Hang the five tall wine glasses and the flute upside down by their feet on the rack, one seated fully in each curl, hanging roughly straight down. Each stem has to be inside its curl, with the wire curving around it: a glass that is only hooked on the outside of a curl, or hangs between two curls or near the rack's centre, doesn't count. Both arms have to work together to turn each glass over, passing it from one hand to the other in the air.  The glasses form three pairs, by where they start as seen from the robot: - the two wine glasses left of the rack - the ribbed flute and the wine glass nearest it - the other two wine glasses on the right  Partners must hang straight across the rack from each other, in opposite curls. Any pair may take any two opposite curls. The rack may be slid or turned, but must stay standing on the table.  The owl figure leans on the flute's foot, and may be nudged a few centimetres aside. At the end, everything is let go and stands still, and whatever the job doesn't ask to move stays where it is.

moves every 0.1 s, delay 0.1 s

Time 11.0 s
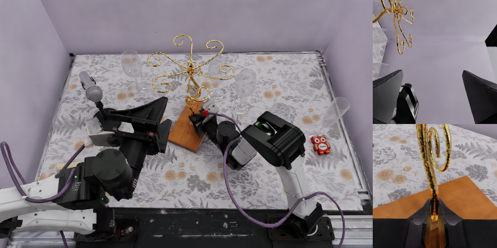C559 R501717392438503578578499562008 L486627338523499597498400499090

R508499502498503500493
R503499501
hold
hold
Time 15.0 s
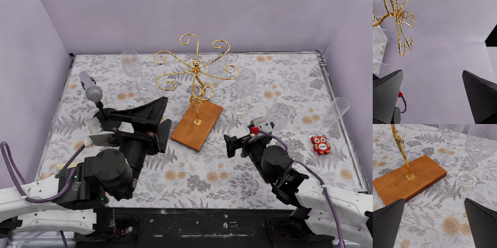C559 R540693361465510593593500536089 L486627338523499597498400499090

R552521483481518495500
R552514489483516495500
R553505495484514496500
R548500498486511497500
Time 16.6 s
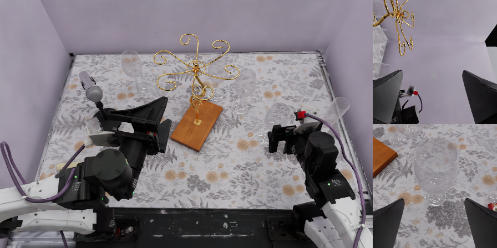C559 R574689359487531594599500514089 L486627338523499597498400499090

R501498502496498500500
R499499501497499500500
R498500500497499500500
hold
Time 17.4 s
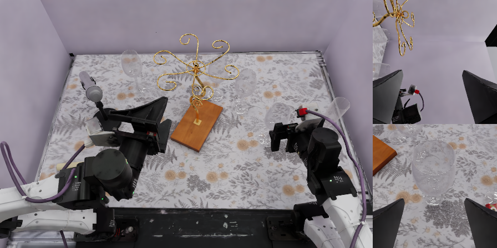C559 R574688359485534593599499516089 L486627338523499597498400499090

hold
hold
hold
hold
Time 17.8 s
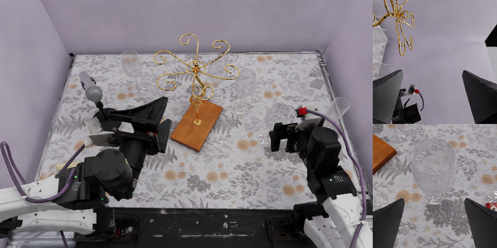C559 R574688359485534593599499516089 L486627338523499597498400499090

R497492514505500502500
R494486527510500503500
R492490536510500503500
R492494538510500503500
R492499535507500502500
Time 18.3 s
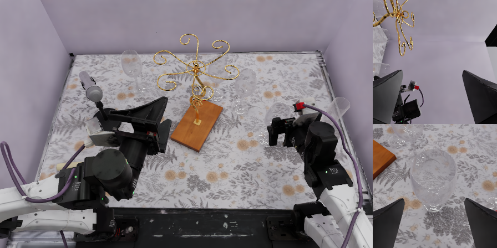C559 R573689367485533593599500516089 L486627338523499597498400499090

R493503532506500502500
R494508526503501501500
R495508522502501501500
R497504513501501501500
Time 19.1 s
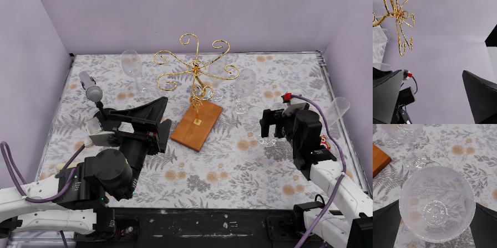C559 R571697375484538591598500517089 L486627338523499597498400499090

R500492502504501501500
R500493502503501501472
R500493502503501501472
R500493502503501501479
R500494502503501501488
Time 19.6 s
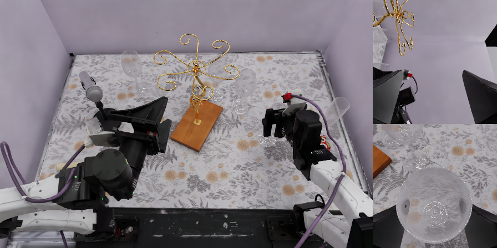C559 R571697376484537591599500517074 L486627338523499597498400499090

R500494502503501501488
R501494502503501501488
R501496501
R501498500
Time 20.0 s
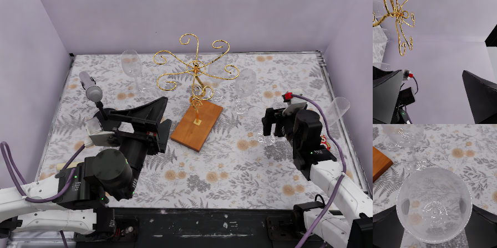C559 R570695376484535592599501517074 L486627338523499597498400499090

R502504498498501499490
R502511495495500499490
R502504493493501500490
R501497491491501501490
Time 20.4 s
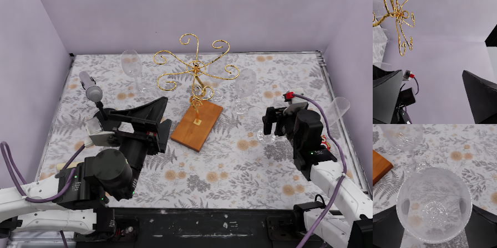C559 R571695376485534593599501516074 L486627338523499597498400499090

R498485490492501507490
R494474490494502512490
R490474486494502519490
R487478482492502523490
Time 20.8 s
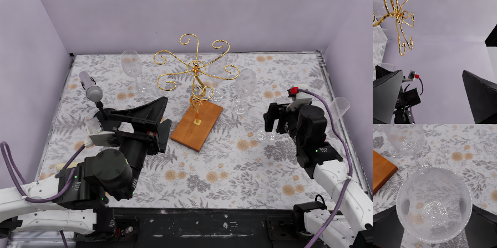C559 R570686375484534593599509513074 L486627338523499597498400499090

R484480478491502526490
R481478476490501528490
R480474474490502529490
R480472473489502530490
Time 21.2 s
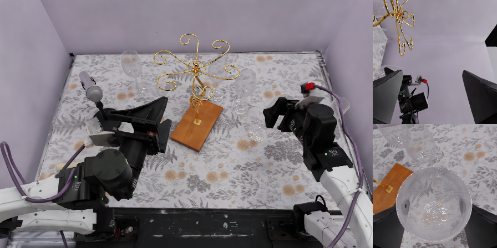C559 R567676370480531593594533509074 L486627338523499597498400499090

R479471472489503530490
R480472472488503530490
R481472473489505529490
R484472474489507529490
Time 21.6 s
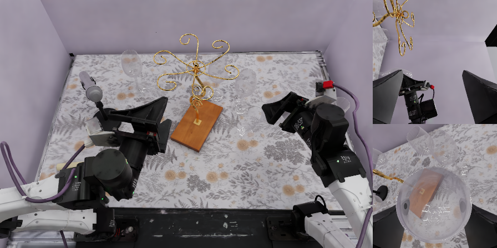C559 R561663363474527593581559506074 L486627338523499597498400499090

R489484482490506521490
R493482484491507520490
R494480486491509520490
R495482488493508516490
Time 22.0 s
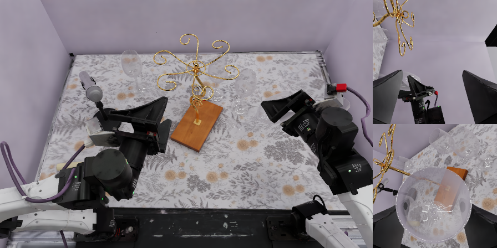C559 R557655357472523593568574502074 L486627338523499597498400499090

R492477488494508518490
R494476490495510519490
R496481492495509516490
R492476492496508518490
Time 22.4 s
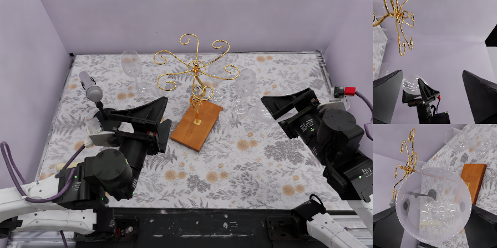C559 R552645353471519594553585499074 L486627338523499597498400499090

R492475494496509520490
R495482496496509516490
R490481499496508518490 L503500498500502501500
R489483504495510519490 L507501497500505501500
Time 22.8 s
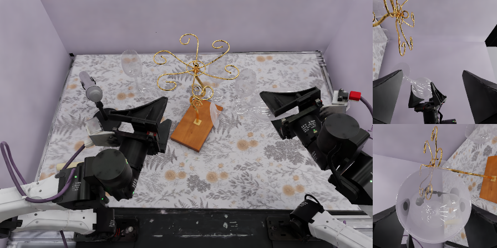C559 R547635348470512595533594498074 L486627338523499597498400499090

R482482510496510523490 L504501501500506501500
R476480513498509525490 L500501506500507502500
R475482517501508524490 L496500507500504501500
R476482517503506522490 L493500507500501501500
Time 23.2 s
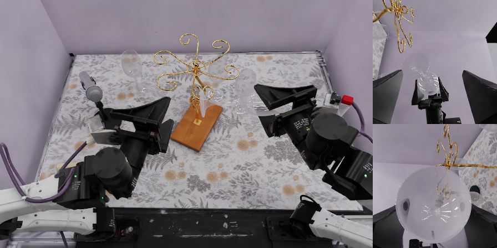C559 R540630350473509596512599495074 L487627339526499597499400500090

R477484514504503519490 L496501502499500501500
R480490512503502514490 L495501502
R480501509501499507490 L495501502
R481508506500498501490 L495500502
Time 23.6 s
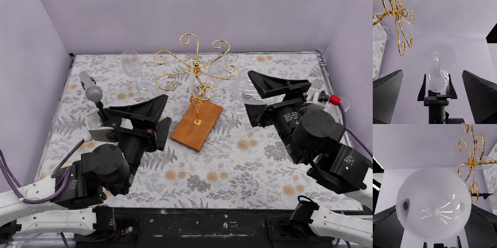C559 R534622352473498596494600500074 L486628339526500596499400500090

R482514504499497497490 L496498501
R482518504499496495490 L496498501
R484519503499496494490 L496498501
R484519503499496493490 L496497501
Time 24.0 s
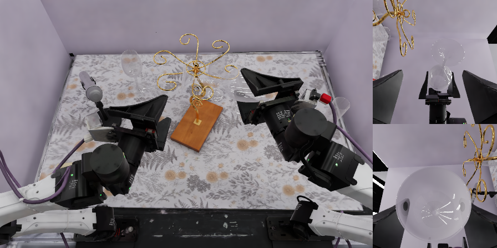C559 R531622353472497596492600501074 L486628340526500596499400500090

R482519503498495492490 L496497501
R482520502498495491490 L497496500
R484520502498495491490 L498496500
R487518501498496492490 L498496500
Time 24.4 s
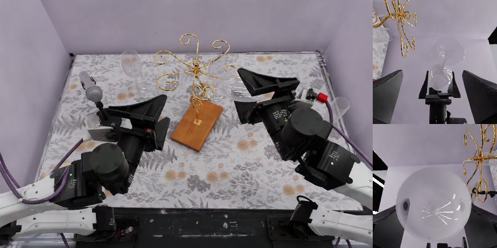C559 R529623354471497596493600501074 L485628340526500597500400500090

R489517501498497493490
R490517501498497493490
R490517502498497493490
R491516502498498494490
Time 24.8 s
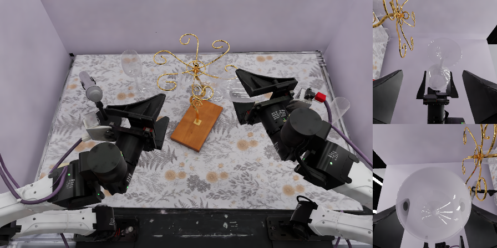C559 R528624354469498595495600501074 L485627340526500597499400500090

R494514502498498495490
R497508501499499497490
R500503500
hold
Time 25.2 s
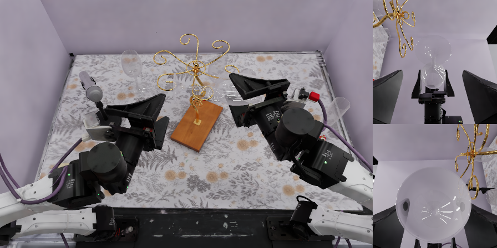C559 R526627354467500594499600500074 L485627340526500597499400500090

R502501500
R502501500
R502501500
R502500500
R502499500
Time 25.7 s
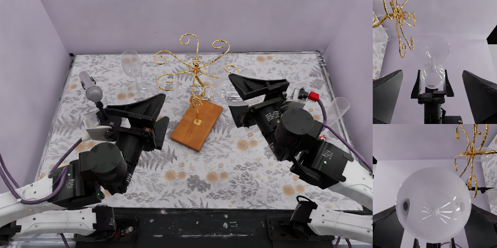C559 R526628354467500594499600499074 L485627340526500597499400500090

R502499500
R502499500
R501498499
hold
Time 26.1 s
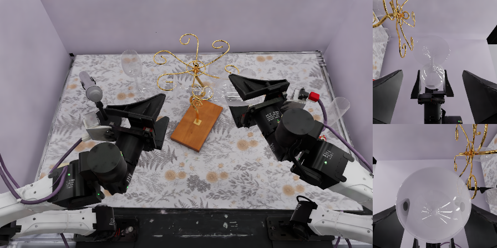C559 R526627354467500594499600499074 L485627340526500597499400500090

hold
hold
L510497503501504498500
L520494506502509496500
L524494516502509496500
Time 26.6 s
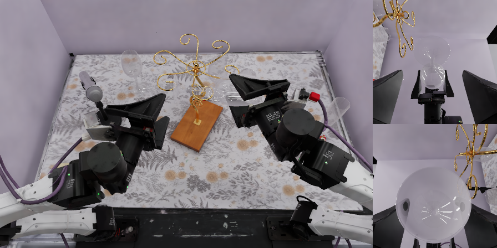C559 R526627354467500594499600499074 L485627341527500596498400500090

L526495521503509497500
L522496516502507498500
L517495513502506498500
L512493511502504498500
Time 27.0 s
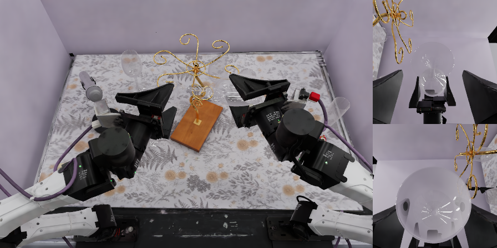C559 R526627354467500594499600499074 L491628348531500595499400501090

L507492513503502497500
L505491512503500497500
L505493509502500498500
L503494507
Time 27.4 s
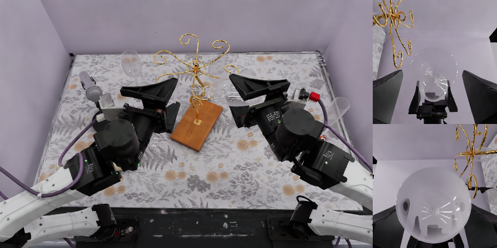C559 R526627354467500594499600499074 L492628352531500595499400501090

L500494508502499498500
L499495508502498499500
L499495508502498499500
L500494507502498499500
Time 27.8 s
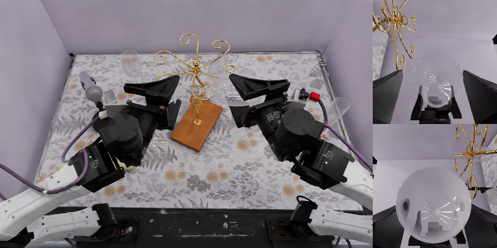C559 R526627354467500594499600499074 L492630355529502596501400502090

L501494505502499498500
L501492502503499498500
L501491500503500497500
L501492500503500498500
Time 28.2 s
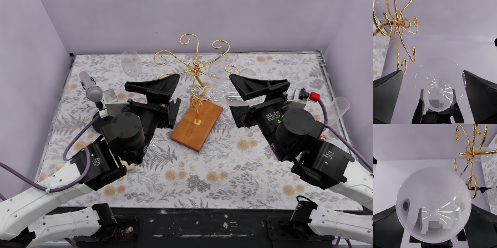C559 R526627354467500594499600499074 L492630356528502596501400502090

L501492500502500498500
L501494500
L501496500
L500498500
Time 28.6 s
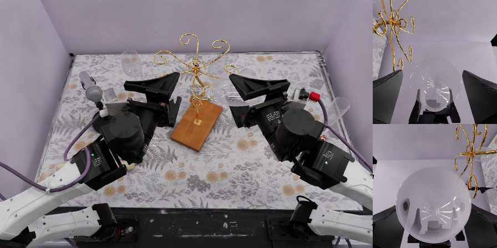C559 R526627354467500594499600499074 L492628356528500596499400501090

hold
hold
hold
hold
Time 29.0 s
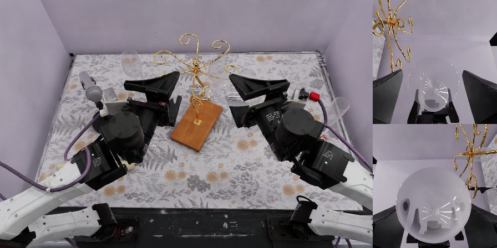C559 R526628354467500594499600499074 L492628356528500596499400500090

L500500499500500500465
L500500499500500500465
L500500499500500500474
L500501500500500500487
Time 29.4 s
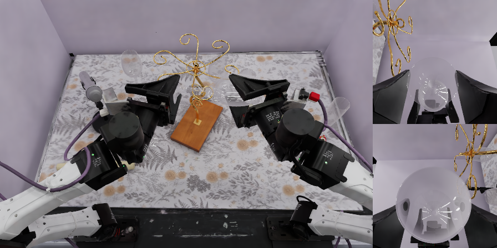C559 R526628354467500594500600499074 L492628356528500596499400500068

L500501500500500500487
L500500500500500500487
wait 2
R500499500500500500517
R500499500500500500517
R500499500500500500515
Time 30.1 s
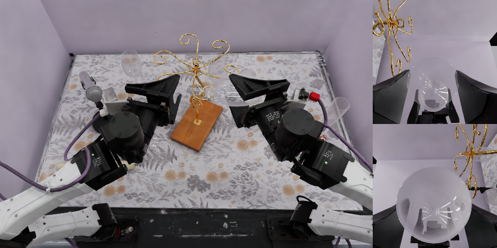C559 R526627354467500594499600499081 L492628356528500596499400500069

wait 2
R500502501
R500502501
R502504502499502499500
R504506503499503498500
R513509495498507497500
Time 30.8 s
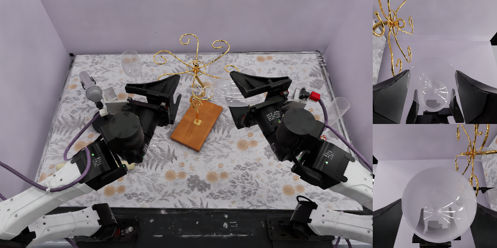C559 R526627354467500594499600500089 L492628356528500596500400500069

R521512488497510495500
R522514473497507493500 L501503499500501502490
R521517463498503491500 L503506498499502504490
R517519469498502491500 L503507498499502504490
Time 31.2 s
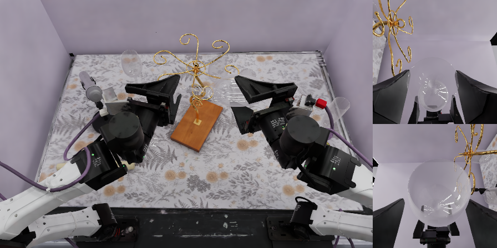C559 R529626348470500595499600499089 L492628356528500596500400500069

R517523480498499486500 L498508497499505510490
R518529490497497480500 L493507495500507516490
R525532497497493472500 L481500494501509523490
R534529500498488469500 L468489493503510526490
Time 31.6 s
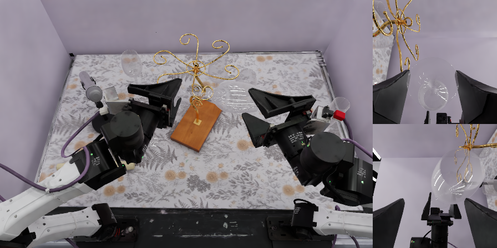C559 R536627340467502594505600499089 L491632356531506595512401502069

R541522503500484470500 L461479490505511527490
R538519501501479471500 L460480487505513528490
R513521492500476476500 L475491487503513523490
R500525495501472475500 L481496486503514523490
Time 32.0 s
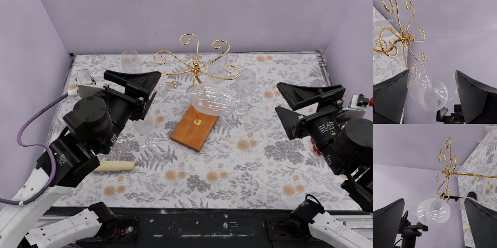C559 R556629346473508596526597499089 L476622356533507594531405496069

R500524501504473475500 L484498486502516524490
R499519504505476479500 L486495486503515520490
R492526511505478479500 L481485488506514520490
R487531517506479479500 L484483488507515520490
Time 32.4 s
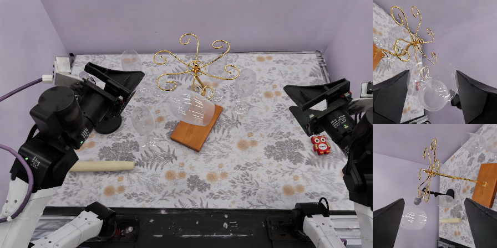C559 R561633349463513592544590505089 L468619353538510592546412491069

R489531518506484481500 L488487490506515519490
R493534523506489480500 L482486497507511519490
R494534526507492480500 L481488501507509519490
R494533525508494480500 L478487504507507518490
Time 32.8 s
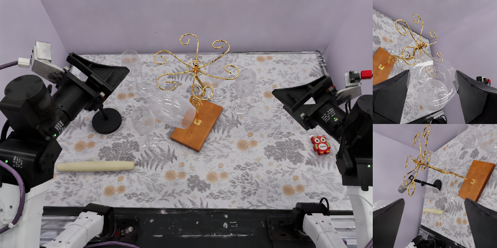C559 R558640354455517587555583513089 L461613353541511591557420484069

R493536527508495479500 L476486511508505519490
R495536529508497478500 L477488515507505521490
R497533528508498479500 L479490517507504520490
R499535529507499479500 L480493524506503521490
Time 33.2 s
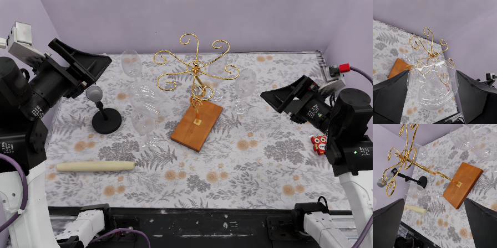C559 R555649361452521585567571521089 L451608358538511592570431480069

R499536529507499479500 L481497529506502521490
R499535527507499479500 L483497530505501520490
R498534526508498479500 L486500535506500520490
R499533526508497479500 L490505539506500521490
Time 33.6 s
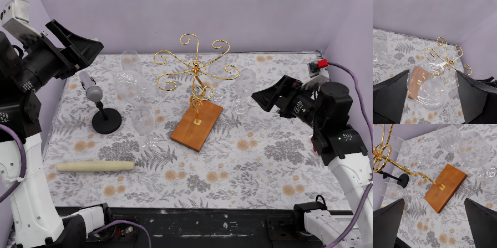C559 R553659370454527585578558524089 L445607369537515592580445477069

R499533526508497480500 L493505538507500521490
R498536526507497479500 L498505542509499522490
R497536525507497479500 L500504544512497522490
R498534523508496480500 L501502543513496521490
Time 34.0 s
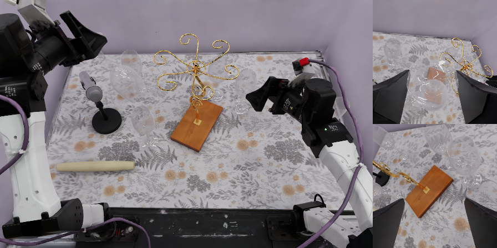C559 R552669378456532584586541530089 L445612381535521591588461475069

R498537525508496479500 L504504543515494521490
R498539526509495477500 L505510545515491520490
R497533522508496480500 L504510539514491517490
R501529522508498481500 L509513531512493515490
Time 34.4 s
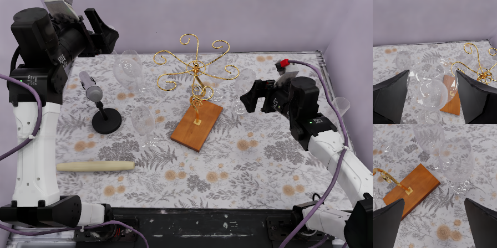C559 R550679386458536583591523536089 L451618391531519593594478473069

R505522522510501483500 L512513523511495514490
R507520525511502483500 L518517517510497514490
R509518522509505486500 L524520510508500513490
R511516517506507489500 L522516504508501511490
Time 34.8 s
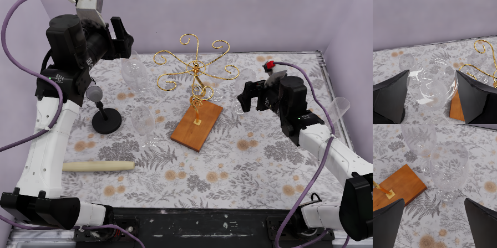C559 R551683392463535586593510536089 L456626397528520594596488473069

R511511512505508492500 L517509501508500509490
R510508509504507494500 L512503499509500507490
R508508505503505495500 L506493498509499505490
R505509501501503497500 L503492497508499503490
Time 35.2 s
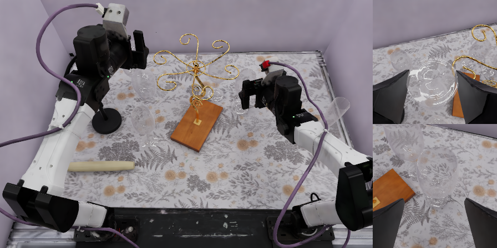C559 R553685397471533590595502530089 L465636397530524592595496470069

R503509498 L503492497507500502490
R502510497 L504495496506501502490
R501511496 L504497496505501502490
R501512496498500498500 L504497496504501502490
